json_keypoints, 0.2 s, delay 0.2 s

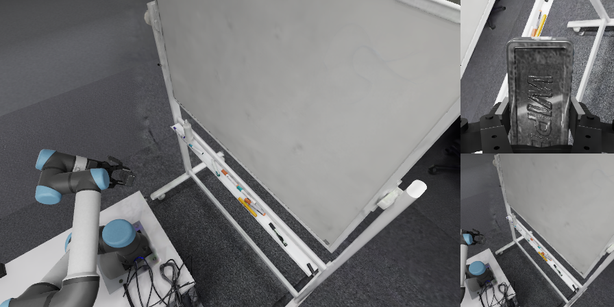R 131 132 355, 71 -33 -62, -70 -38 -60, 46. Camera 121 -620 1300, 36 49 -79, 80 -59 0
{"arm": {"points": [45.8, 171.8, 429.1, 154.1, 144.2, 374.5, 108.0, 119.5, 334.9]}}

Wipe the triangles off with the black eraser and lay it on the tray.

{"arm": {"points": [104.5, 213.7, 411.4, 184.1, 171.2, 331.3, 163.1, 162.9, 319.0]}}
